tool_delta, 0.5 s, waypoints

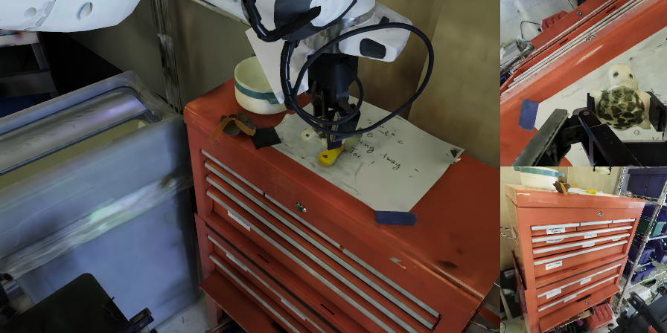R 117 446 535, 7 99 8, -27 -5 96, 50. Camera 532, 0 70 72, 100 0 0

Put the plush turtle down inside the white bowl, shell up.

R531699493497493435460
